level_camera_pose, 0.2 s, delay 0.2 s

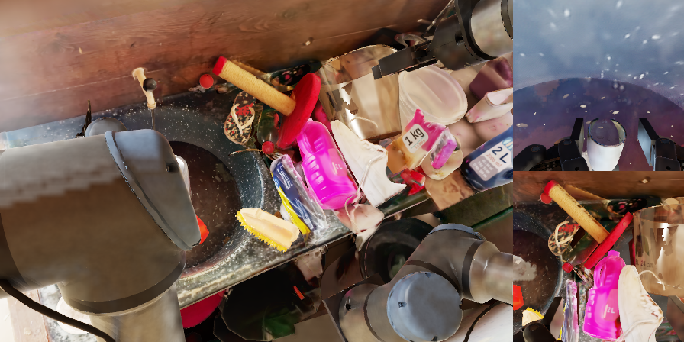R 330 407 451, -18 89 42, 91 -2 42, 88. L -178 903 435, -8 98 20, 16 -19 97, 51. Camera 982, 18 86 47, 98 -21 0
R583602363482589542591498542088 L455726359492598520516481597051

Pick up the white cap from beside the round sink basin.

L455721359492598521516481597052
